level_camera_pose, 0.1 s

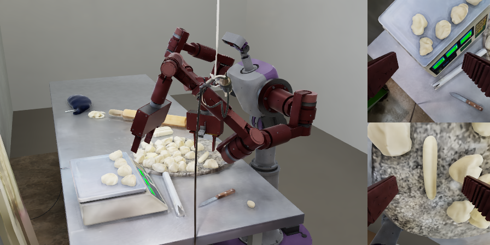R 95 747 1728, 0 100 -1, -90 1 43, 79. L -146 560 1317, -34 93 16, 42 0 91, 80. Camera 827, 0 34 94, 100 0 0
R524687682500600499410501543079 L464640579466593516542500591080

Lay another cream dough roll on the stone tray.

R522687683500600499410500544080 L463640579466593516541500591080
